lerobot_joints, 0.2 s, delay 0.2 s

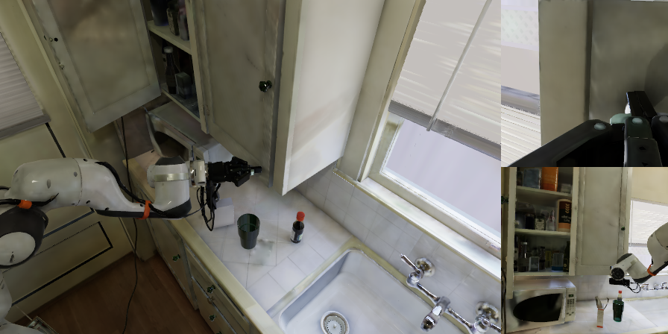R joints 20 17 -34 -104 -113 140 131, 748 -255 409, 64 -77 -5, 77 64 -1, 0. Camera 107 -622 1098, 63 39 -68, 53 -85 0
{"j1.pos": 19.9, "j2.pos": 16.8, "j3.pos": -34.1, "j4.pos": -104.0, "j5.pos": -113.5, "j6.pos": 140.0, "j7.pos": 131.3, "grip.pos": 0}

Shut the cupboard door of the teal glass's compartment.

{"j1.pos": 19.1, "j2.pos": 18.2, "j3.pos": -34.1, "j4.pos": -102.7, "j5.pos": -112.7, "j6.pos": 141.3, "j7.pos": 132.1, "grip.pos": 0}
